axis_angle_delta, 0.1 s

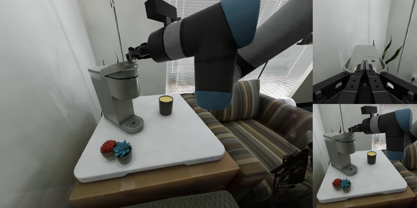R 722 229 350, 96 21 -21, 22 -98 0, 1. Camera 386 412 378, 65 -56 -50, -66 -75 -2

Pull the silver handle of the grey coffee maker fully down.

position: -0.5 -0.2 -1.9; rotation: 0.23 -0.96 -0.14 2.6; gripper: 0.0
